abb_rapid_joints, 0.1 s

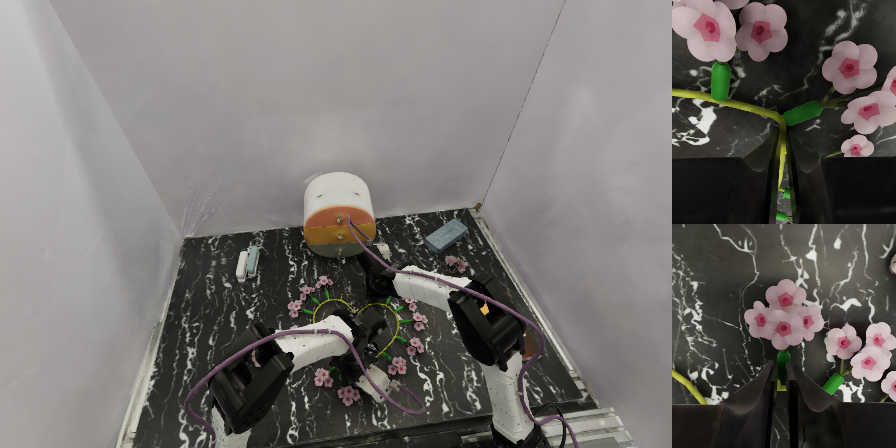R joints 31 121 84 -22 18 28, 437 -83 33, 59 -1 -81, -2 -100 0, 9. L joints -53 113 74 -50 7 84, 222 29 15, -9 -10 -99, -68 74 -1, 5. Camera -93 58 892, 69 -4 -72, -8 -100 -3
T_ROB_R: MoveAbsJ [30.9,121.2,84.4,-21.8,18.0,28.3], vmax, fine, tool0;
T_ROB_R: g_MoveTo 9.2;
T_ROB_L: MoveAbsJ [-52.7,112.9,73.9,-49.9,7.0,83.7], vmax, fine, tool0;
T_ROB_L: g_MoveTo 4.8;

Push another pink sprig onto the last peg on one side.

T_ROB_R: MoveAbsJ [31.4,122.6,85.3,-19.5,20.2,28.2], vmax, fine, tool0;
T_ROB_R: g_MoveTo 0.0;
T_ROB_L: g_MoveTo 0.0;
